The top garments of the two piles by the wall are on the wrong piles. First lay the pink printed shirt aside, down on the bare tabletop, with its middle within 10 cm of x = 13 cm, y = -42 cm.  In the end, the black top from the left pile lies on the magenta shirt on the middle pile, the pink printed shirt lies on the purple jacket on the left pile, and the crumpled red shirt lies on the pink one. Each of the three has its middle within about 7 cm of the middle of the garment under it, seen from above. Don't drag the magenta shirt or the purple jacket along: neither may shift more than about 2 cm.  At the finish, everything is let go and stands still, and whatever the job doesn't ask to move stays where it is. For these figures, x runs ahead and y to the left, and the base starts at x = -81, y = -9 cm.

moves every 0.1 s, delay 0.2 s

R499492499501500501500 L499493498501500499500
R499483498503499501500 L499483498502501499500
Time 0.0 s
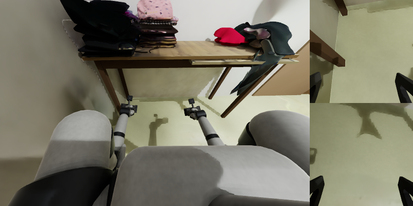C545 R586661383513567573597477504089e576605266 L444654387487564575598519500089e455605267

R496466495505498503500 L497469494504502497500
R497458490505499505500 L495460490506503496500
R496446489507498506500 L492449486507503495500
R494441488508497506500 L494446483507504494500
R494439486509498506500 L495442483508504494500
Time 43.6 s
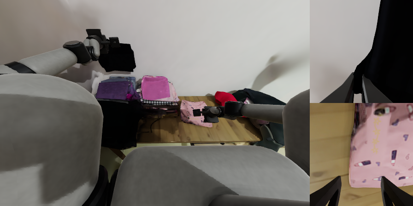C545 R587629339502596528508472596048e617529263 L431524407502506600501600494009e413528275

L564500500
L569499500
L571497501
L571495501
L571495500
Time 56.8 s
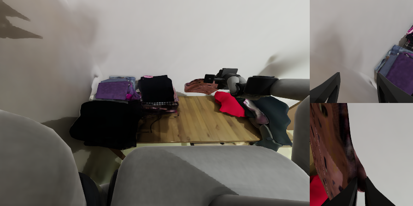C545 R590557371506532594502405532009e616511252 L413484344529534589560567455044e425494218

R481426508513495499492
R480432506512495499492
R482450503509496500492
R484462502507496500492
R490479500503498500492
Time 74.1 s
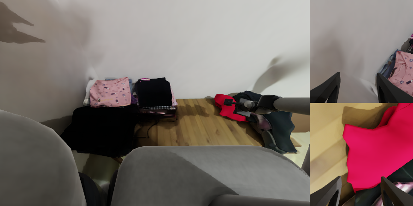C546 R642622350525585546539447576047e614526264 L412488341528534590560566456044e424498215

R503507502
R507515504
R514530507499500500500
R518541509498500500500
R517543509
R511541507497499501500
R507530505497499501500
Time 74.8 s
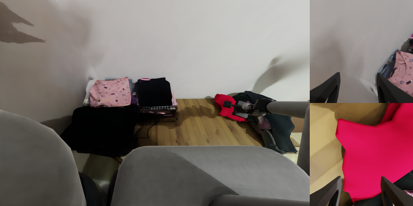C546 R650636355525585546540448575047e613535270 L411488341528534590560566456044e424498215

R506521504
R503516505
R503514505
R500509504
R499505501
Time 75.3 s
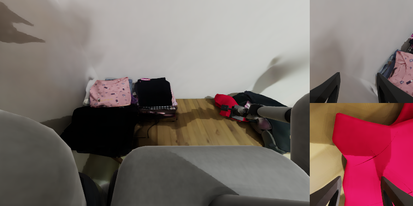C546 R653646358524586545540449576047e611546276 L411488341528534590560566456044e424498215

R498504498499499500460
R498504498499499500460
R497504498499499500464
R497504497499499500484
R499501499499500500491
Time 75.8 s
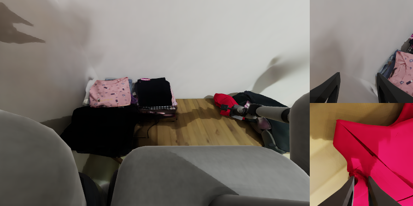C546 R653647358524586545540449576009e610547277 L411488341528534590560566456044e424498215

R501500499499500500491
R500500499499500500491
hold
hold
hold
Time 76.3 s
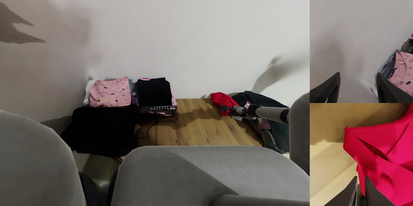C546 R653647358524586545540449576009e610548277 L411488341528534590560566456044e424498215

hold
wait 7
R495493500502500499491
R490487499503499499491
R481475500505499498491
R480464501507499496491
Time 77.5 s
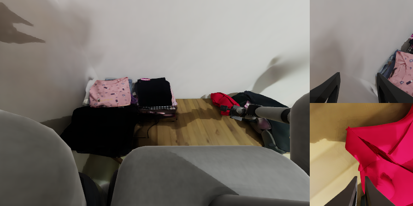C546 R650647357523586545539450577009e611545276 L411488341528534590560566456044e424498215

R481454505509499496491
R485452506509500496491
R486447505511498495491
R484443507513494495491
R483435508514493495491
